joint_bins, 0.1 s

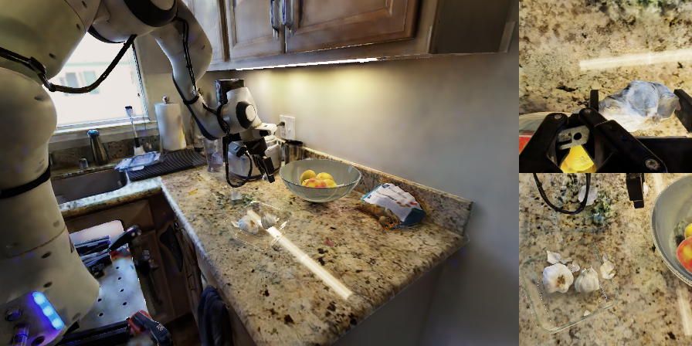R joints 33 45 -10 -100 -13 153 50, 647 245 75, 21 -17 -96, 22 97 -12, 70. Camera 123 -492 464, 51 77 -37, 82 -57 -5

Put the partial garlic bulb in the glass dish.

116 122 136 117 125 134 103 85
